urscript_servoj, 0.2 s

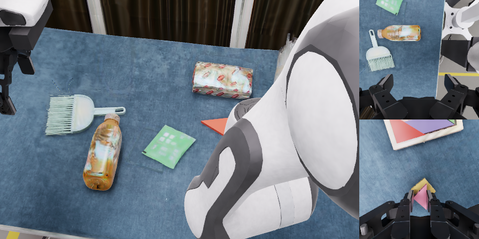R joints 18 1 3 -172 -3 173 6, 284 -132 33, 1 0 -100, -44 -90 0, 21. L joints 1 -40 0 -154 -1 112 44, 321 254 296, -4 -2 -100, -100 -5 4, 85. Camera -90 -79 820, 60 10 -80, 16 -99 0
servoj([0.3226, 0.0124, 0.0592, -2.9957, -0.0549, 3.0108, 0.1065]) # right
rq_move(191) # right
servoj([0.0142, -0.7014, 0.0074, -2.6946, -0.0152, 1.9504, 0.7665]) # left
rq_move(0) # left

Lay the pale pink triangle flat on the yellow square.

servoj([0.3210, 0.0238, 0.0566, -2.9861, -0.0575, 3.0123, 0.1052]) # right
rq_move(255) # right
